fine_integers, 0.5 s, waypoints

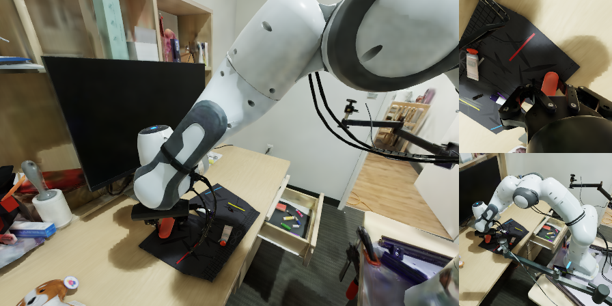R 657 143 27, 0 -1 -100, 70 71 -1, 61. Camera 277 390 526, 49 -75 -45, -82 -57 6
65652,14344,2656,11836,29035,-189,6069

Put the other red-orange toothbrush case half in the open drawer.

66244,14119,4353,11548,29013,-153,0
